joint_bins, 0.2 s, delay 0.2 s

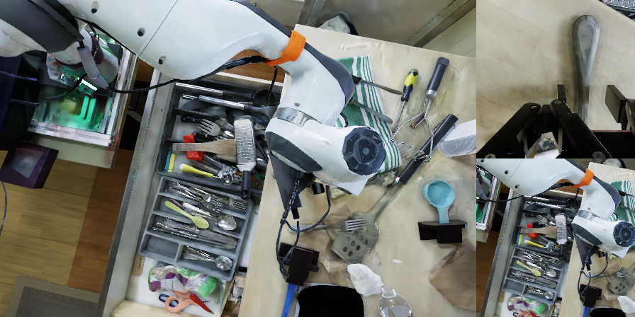R joints -15 36 -4 -84 2 119 -44, 671 -221 19, -3 0 -100, -42 91 1, 46. Camera 517 -305 750, -2 11 -99, 98 18 0

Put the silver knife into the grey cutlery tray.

128 129 128 130 128 126 128 136
